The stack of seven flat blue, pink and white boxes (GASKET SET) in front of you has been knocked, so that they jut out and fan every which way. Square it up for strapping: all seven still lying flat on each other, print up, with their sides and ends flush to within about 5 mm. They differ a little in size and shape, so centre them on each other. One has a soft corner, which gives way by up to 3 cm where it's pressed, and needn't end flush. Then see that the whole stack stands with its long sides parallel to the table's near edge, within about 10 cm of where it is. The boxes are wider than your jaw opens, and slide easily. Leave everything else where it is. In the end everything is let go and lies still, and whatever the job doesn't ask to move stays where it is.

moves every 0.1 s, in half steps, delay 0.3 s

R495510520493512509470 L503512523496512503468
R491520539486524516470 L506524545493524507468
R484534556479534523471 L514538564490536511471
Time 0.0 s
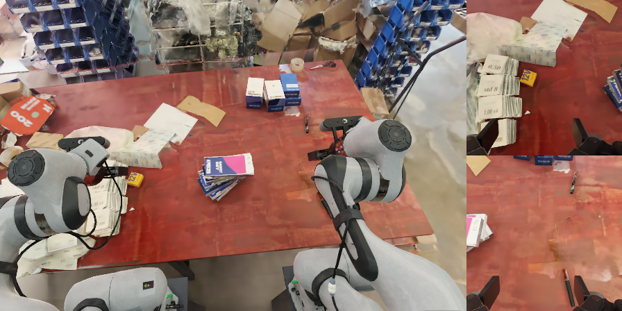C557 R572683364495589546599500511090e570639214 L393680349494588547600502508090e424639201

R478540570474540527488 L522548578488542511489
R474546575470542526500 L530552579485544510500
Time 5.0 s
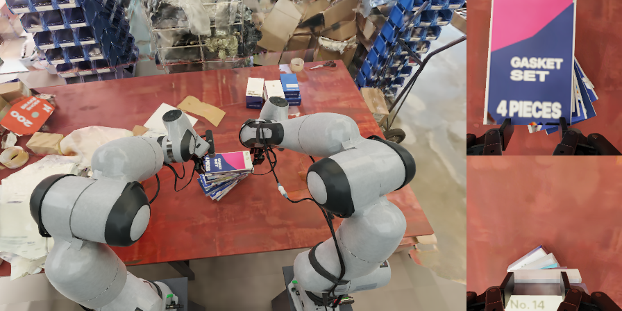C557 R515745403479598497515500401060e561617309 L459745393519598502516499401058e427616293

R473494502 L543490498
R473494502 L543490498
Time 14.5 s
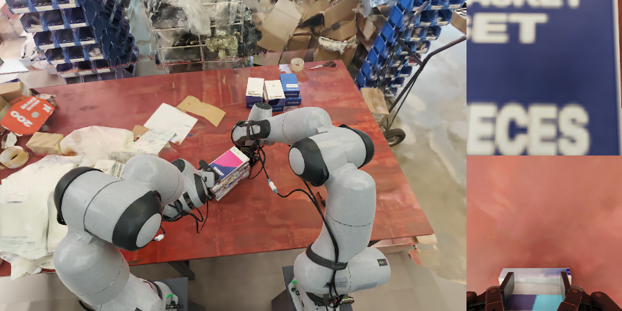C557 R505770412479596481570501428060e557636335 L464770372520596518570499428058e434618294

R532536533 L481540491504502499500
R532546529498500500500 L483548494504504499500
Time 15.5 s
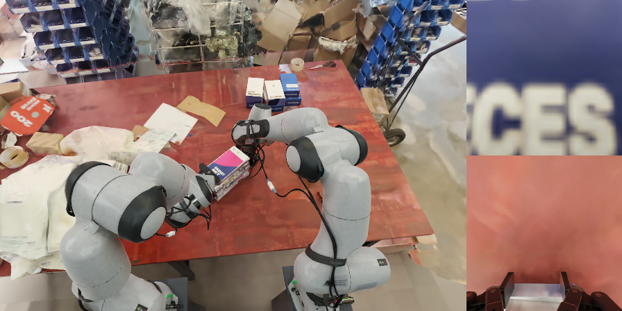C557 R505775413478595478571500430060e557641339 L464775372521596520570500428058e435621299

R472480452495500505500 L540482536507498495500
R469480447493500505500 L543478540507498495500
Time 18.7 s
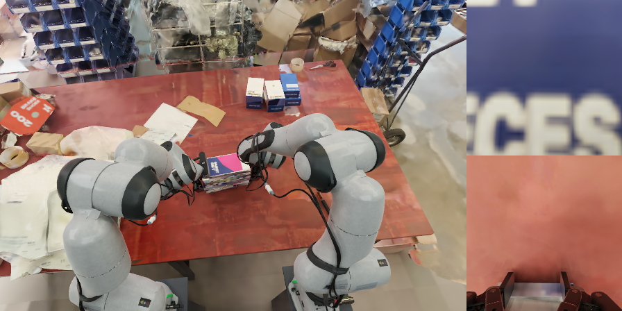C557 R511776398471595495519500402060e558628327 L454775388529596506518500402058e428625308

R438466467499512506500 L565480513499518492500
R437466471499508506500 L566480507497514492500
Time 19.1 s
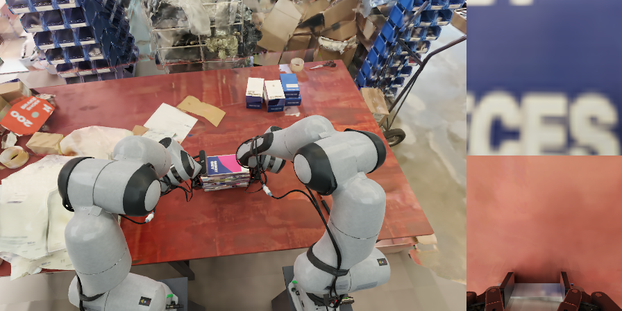C557 R511776396471596497511500401060e558627325 L454775391529596504511501401058e427626310

R437466475499504508500 L564480503497510494500
R436466477499502508500 L564480503497510494500
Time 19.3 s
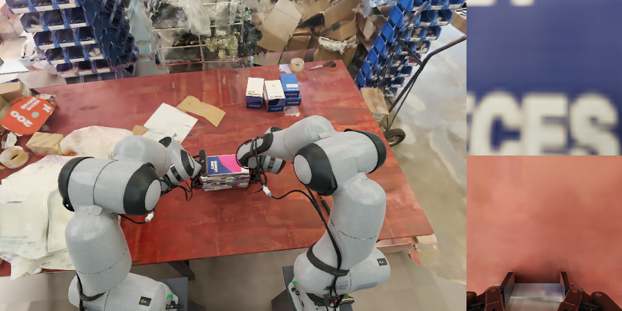C557 R511776396471596497510500401060e558627325 L454775391529596504510501401058e427626310

R436466477499502506500 L564480503497510494500
R436466477499502506500 L564480503497508494500
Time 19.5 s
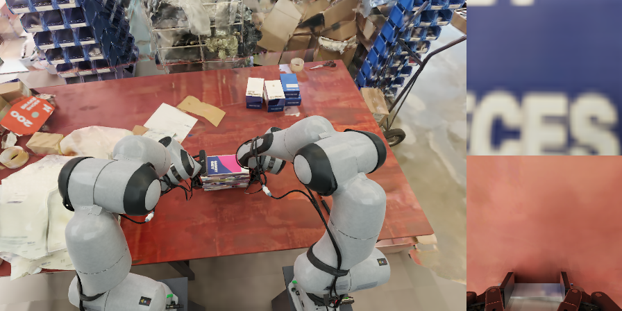C557 R511776396471596497510500401060e558627325 L454775391529596504510501401058e427626310

R436466477499502506500 L564480503497508492500
R466468483 L540486503497506496500
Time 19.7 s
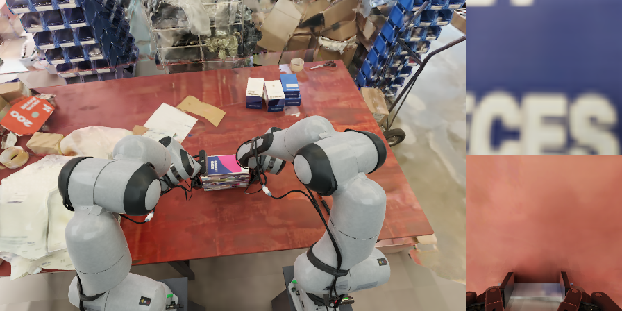C557 R511776396471596497510500401060e558627325 L454775391529596504510501400058e427626310

R495468491500502502500 L514490504496502497500
R525470497500500500500 L487496504496500499500
R529470498 L483496504
R540460491 L473474490
R545450482 L469452476
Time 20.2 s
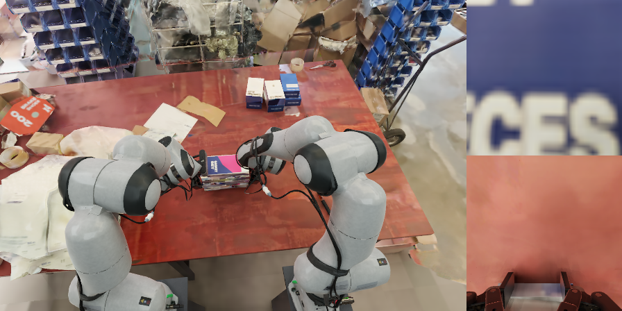C557 R511776396471596497510500400060e558627325 L454775391529596504510501400058e427626310

R530422490499496506500 L478422469499500494500
R514394500498492512500 L489394462500496488500
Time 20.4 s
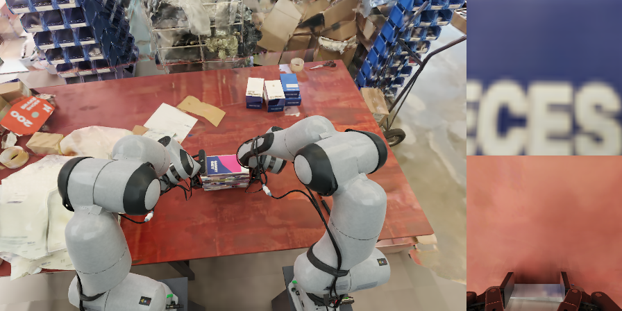C557 R513775397471596498509500400060e558626324 L452775391529596504511501401058e426626310

R486418502498494512500 L519418478500498488500
R461450503498496512500 L545454496499498490500
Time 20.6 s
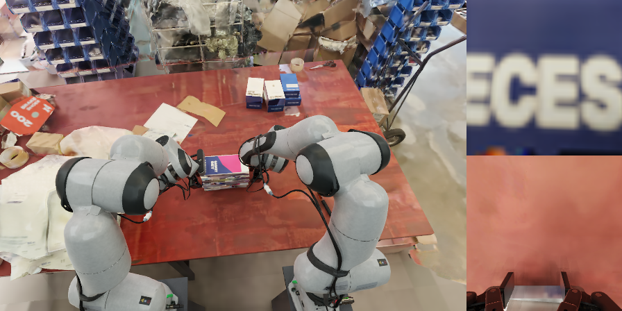C557 R515773397471596497510500400060e559625322 L451773391530595504511500401058e425625308

R452482498501496508500 L554486505499498494500
R443498490499496508500 L560502504499498494500
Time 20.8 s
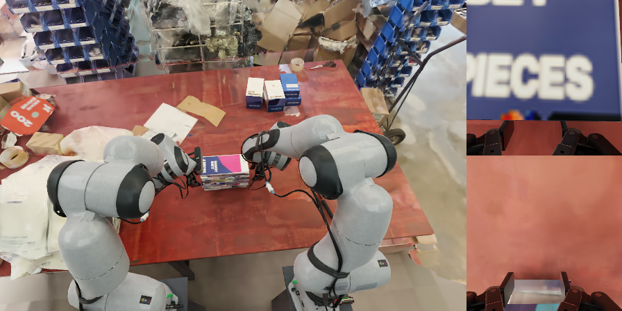C557 R516767397469595496511499401060e560623320 L450766390532595504511501401058e424622305

R439498490499496508500 L560500506499498494500
R448488469499508508500 L540496516499506494500
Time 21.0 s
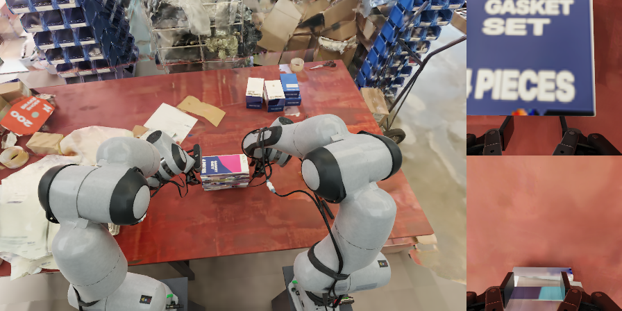C557 R514764398467594496512500401060e560622318 L453764390533594504510501401058e424621303

R443480442499516508500 L531492526499516494500
R441480442499520506500 L529492528499522494500
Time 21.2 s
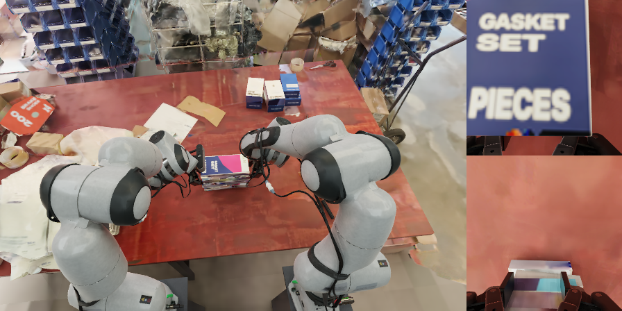C557 R512764397467594496513500401060e560622318 L455764390534594504510500401058e424621303

R439480443499522504500 L526496530499528494500
R471484458498518502500 L507498523498520498500
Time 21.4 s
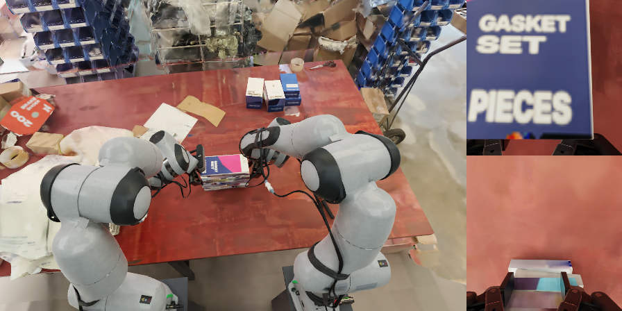C557 R511764397466594497510500400060e560622318 L455764391534594504509501400058e424621303

R504486470498512500500 L487500518498512500500
R521486481498508500500 L480500511498506502500
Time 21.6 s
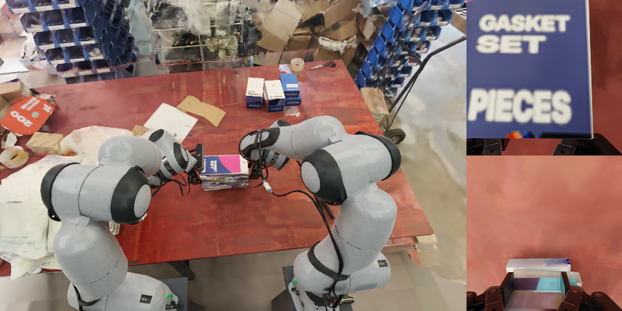C557 R511764395465594499505501400060e559621316 L454764392535594502504501400058e423622304

R525514493499506506500 L482522512499504496500
R525540505500506512500 L485546510497504490500
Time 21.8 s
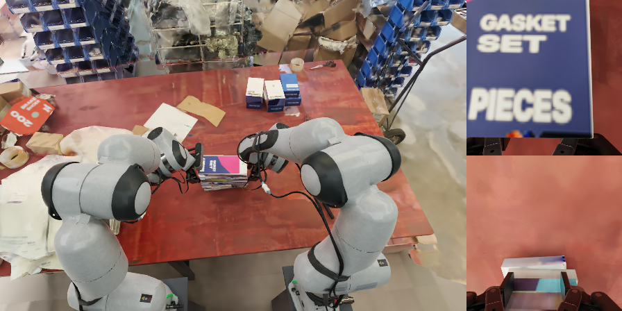C557 R510765393466594500502500400060e559621316 L453764393535594501501501400058e423622305

R524558513500502516500 L488560513498502486500
R492544513500500514500 L521540511498502486500
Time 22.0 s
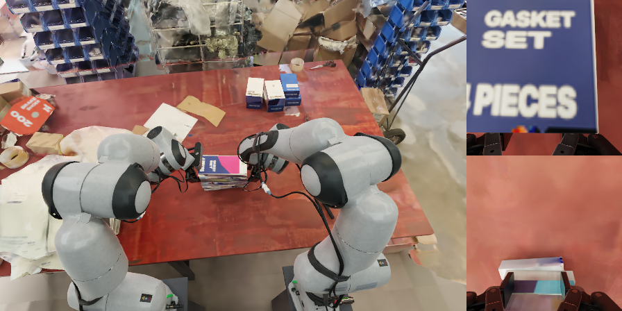C557 R511765393466594499501500400060e559621316 L451765394535594501501501400058e423623306

R460520511501500510500 L545514510500502488500
R444498511503500508500 L555492509501502490500
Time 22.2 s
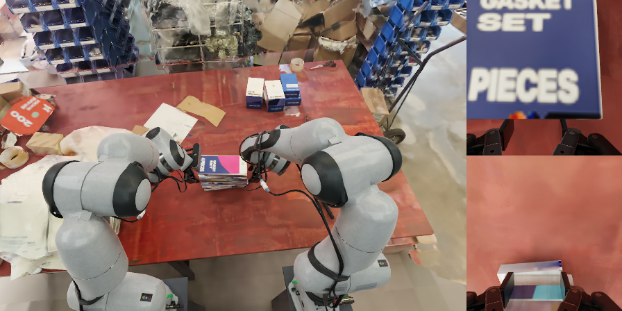C557 R514768393462593500500500400060e560622318 L449768393537593500500500400058e422624309

R437484502503500508500 L562482506503502490500
R445482493503500506500 L556482502501502492500
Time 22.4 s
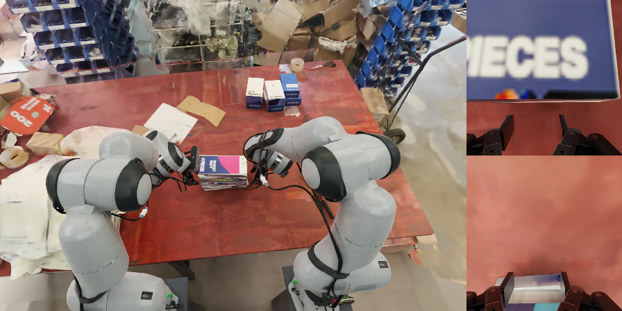C557 R514772393461592498501498400060e560623320 L450772393539592499500499400058e421626311

R451484487503500506500 L551484499501502492500
R456484496503496506500 L554480491501498492500
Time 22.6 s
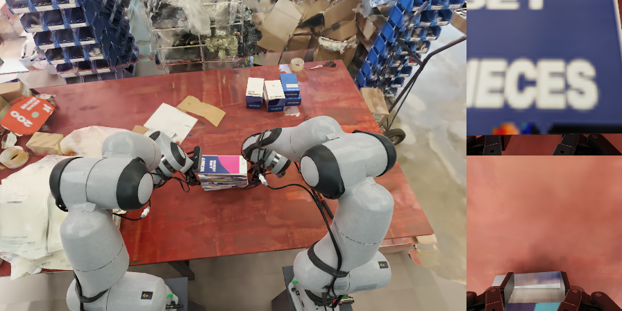C557 R510772393459591498501499400060e560624322 L454772394540592499499499400058e422627312

R458484500501494506500 L557478483501496492500
R459482507501490506500 L557474479501494492500
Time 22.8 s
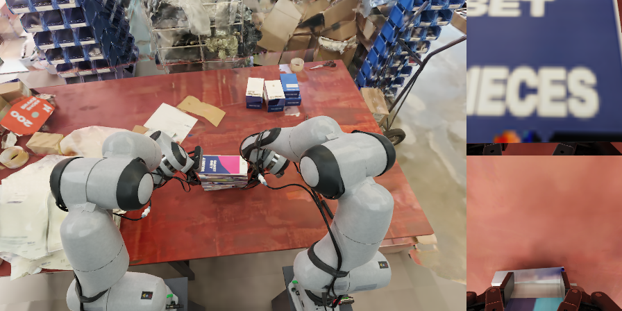C557 R510772393459591499501499400060e560624322 L454772394540592499499499400058e422627312

R460482511501488506500 L558472474501494494500
R464482515501486506500 L559468470501494494500
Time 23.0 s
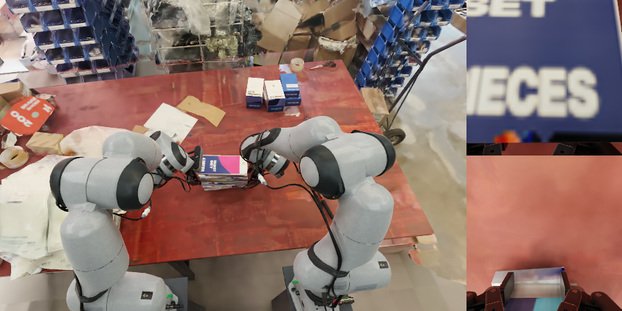C557 R510772393459591499501499400060e560624322 L454772394541591500500499400058e422627312

R463482519501486506500 L561466464501494494500
R465482520499482506500 L561468468501490494500
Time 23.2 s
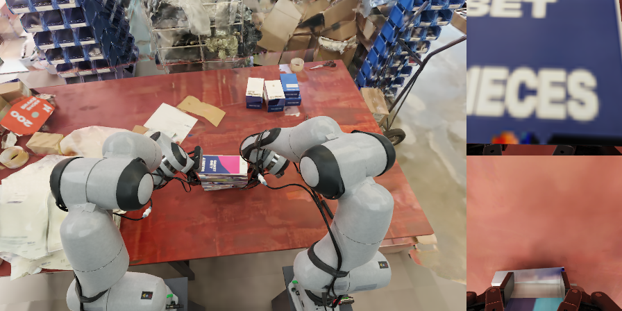C557 R510772393459591499501500400060e560624322 L454772394541591501502500400058e422626312

R465484520499478506500 L562470472499486494500
R463484517499480506500 L562470476499490494500
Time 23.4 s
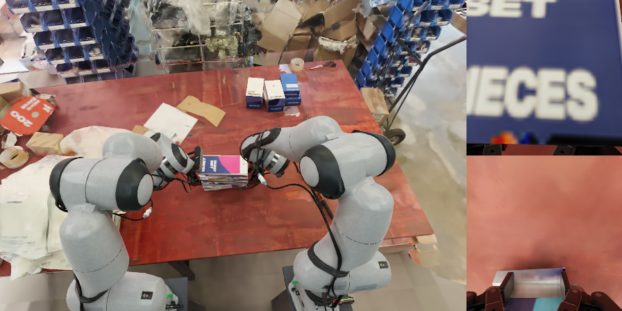C557 R510771394459591499503500400060e560624322 L454772393541591502504500400058e422626311

R460484513499486506500 L559470480499494494500
R458484509499490506500 L557470481501498494500
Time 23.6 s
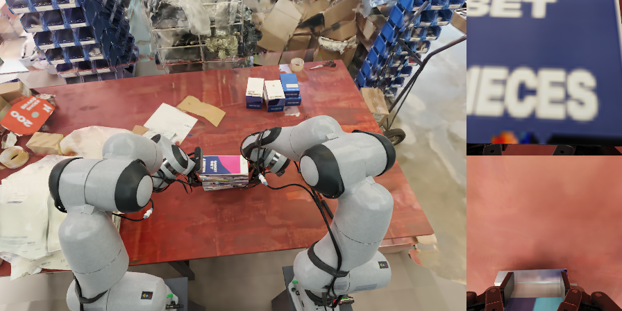C557 R511771395459591497506500400060e560625322 L455772392541591503507501400058e422625310

R459484505499490506500 L555470483501500494500
R459484505499490506500 L555468483501500494500
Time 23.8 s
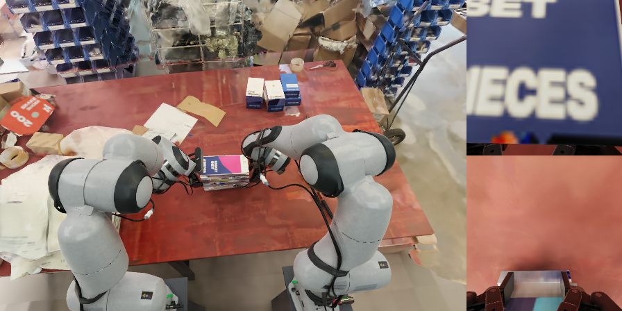C557 R511771396459591496509500400060e561625323 L455772392540591504510500400058e422625310

R459484505499492506500 L555468483501500494500
R459484505499492506500 L555470483501500494500
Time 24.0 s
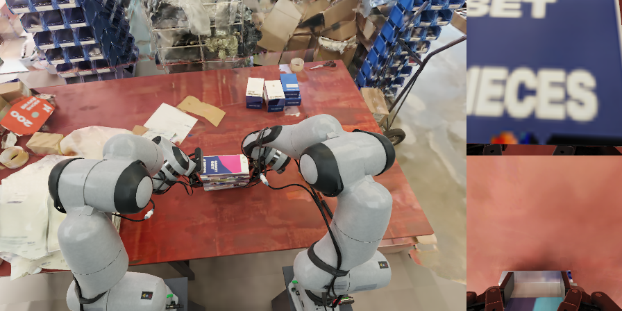C557 R511771396459591496509500400060e561625323 L455772391540591504510500401058e422625310

R459484505499492506500 L557470483501500494500
R449488505499492506500 L544478500501502494500
R439490504499494506500 L534486515501502494500
R469488508499494504500 L513486510501502496500
R499486510500496502500 L493484505500500498500
R523484511500498500500 L482482500500500500500
R530438500501500492500 L471436490499502508500
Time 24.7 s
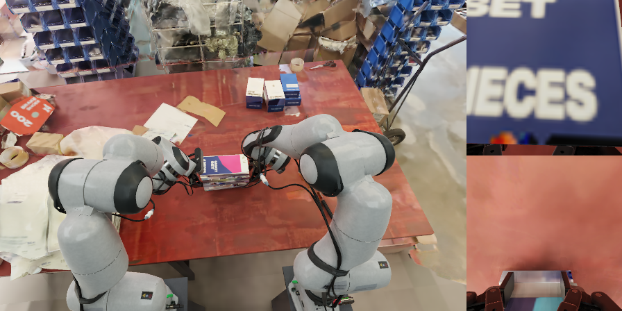C557 R511771396459591496509500400060e561625323 L455772392540591505511500401058e422625310

R536392485502500484500 L460390481498506516500
R524352483500502484500 L472350480496504514500
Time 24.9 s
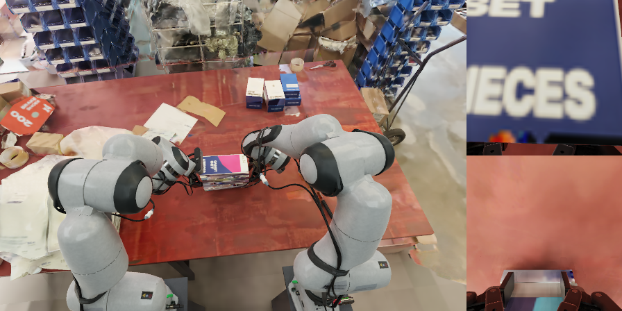C557 R511771397459591496509500400060e561625323 L454772392540591505511500401058e422625310

R509324479502502488500 L491328477497500508500
R503362474501502492500 L502368472
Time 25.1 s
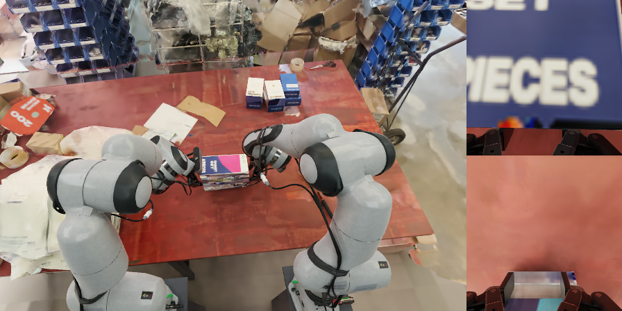C557 R513769398461592496510500401060e561624321 L451769393537593504509501400058e422623307

R486418482 L523426481
R475474489 L535478493498500502500
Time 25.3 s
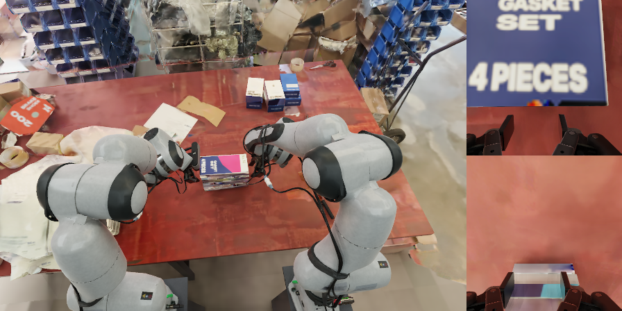C557 R514758399463593496510500400060e561620315 L450757394535594503508500400058e421620301

R468508496496502497500 L540508501
R464516495 L544512502496502501500
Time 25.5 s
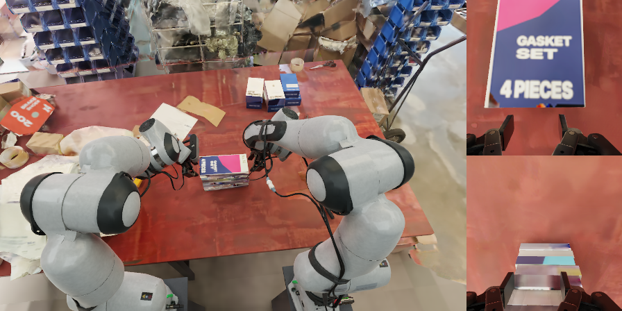C557 R512748398463593498510501400060e561617308 L451748393536593504509501400058e420617295

R464512497498500500500 L542508506
R456510494 L548504504500502498500
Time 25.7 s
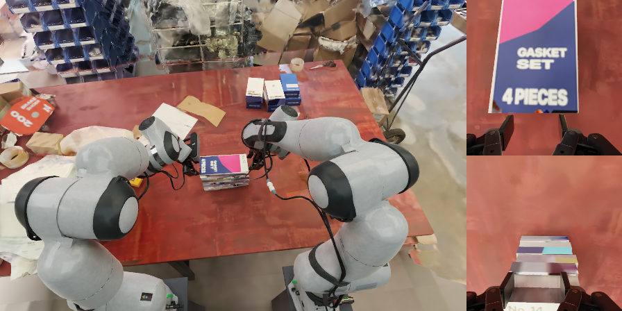C557 R510747397464593497510501400060e561616307 L453747392536593504508501400058e421616294

R459506490 L549500498
R462504485 L551498495500500498500
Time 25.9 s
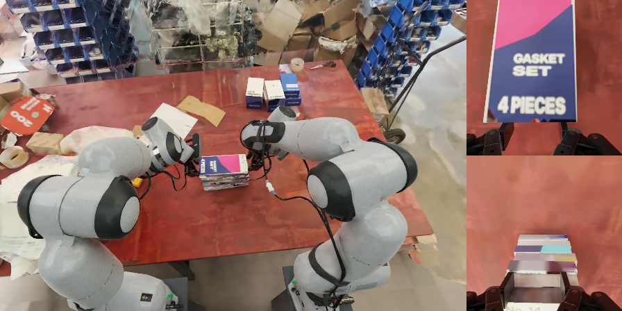C557 R510747397464593497509501400060e560616307 L454748392535593503509500400058e421616294

R464502481498496502500 L554494489
R467500477 L555492483
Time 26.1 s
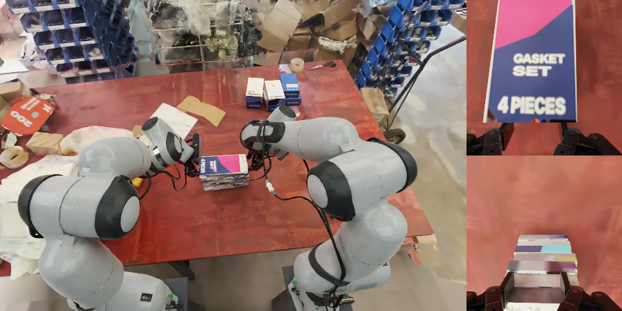C557 R510747397464593497509501400060e560616307 L454748392535593503509500400058e421616294

R470496472 L558490477
R470496470 L558488476500500498500
R470496470 L558488476
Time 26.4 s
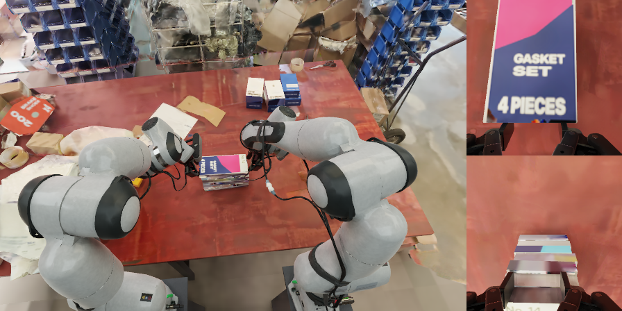C557 R510747397464593497509501400060e560616307 L454748392535593504509500400058e421616294

R470496470 L558488476
R470496472 L558488476
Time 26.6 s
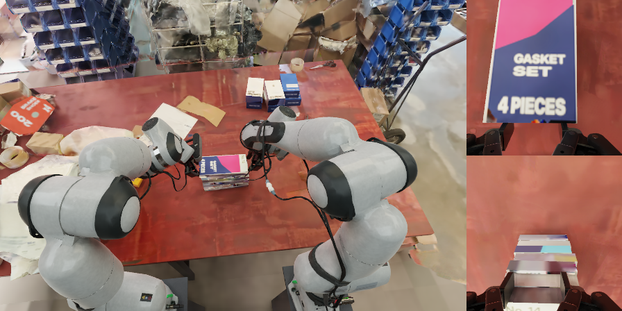C557 R510747397464593497509501400060e560616307 L454748392535594504510501400058e421616294

R470496472 L556488477
R470496472 L556488477
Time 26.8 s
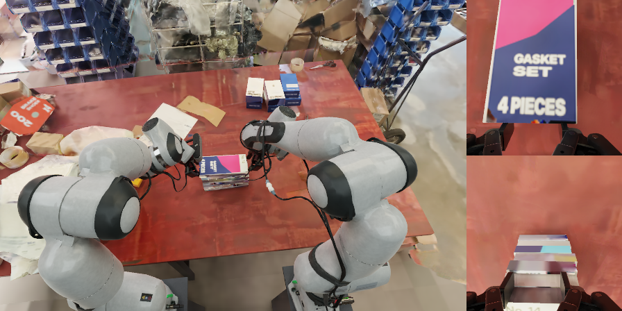C557 R510748397464593497509501400060e560616307 L454748392535594504510501401058e421616294

R470496472 L556488477
R470496472 L556488477
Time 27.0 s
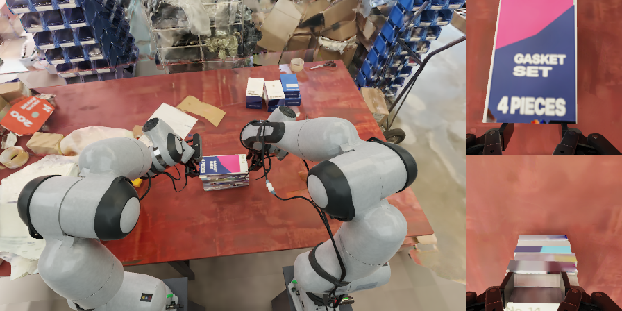C557 R510748397464593497509501400060e560616307 L454748392535594504510501401058e421616294

R470496472 L556488477
R474490486498494502500 L557484481498500498500
R477484503498494500500 L556480485
R480486501498492500500 L558480477498498498500
R480488497498490502500 L558478472
R498492500498494500500 L524482473498498500500
R518494504498494498500 L491486475500498502500
